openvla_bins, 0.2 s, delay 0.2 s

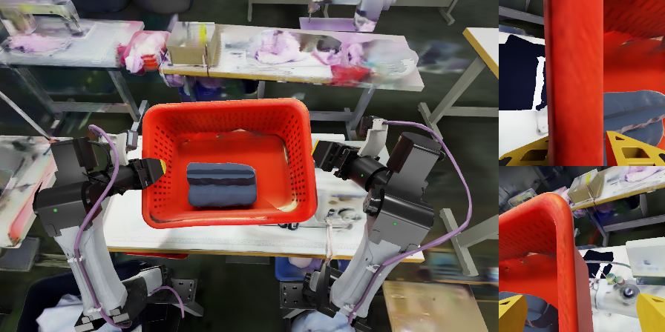R 182 -41 576, -40 -51 76, 86 8 51, 70. L -226 0 637, 52 -27 81, 82 -9 -56, 24. Camera 1306, 0 -56 -83

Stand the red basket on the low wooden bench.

114 127 145 115 127 117 193 128 128 128 128 128 128 0
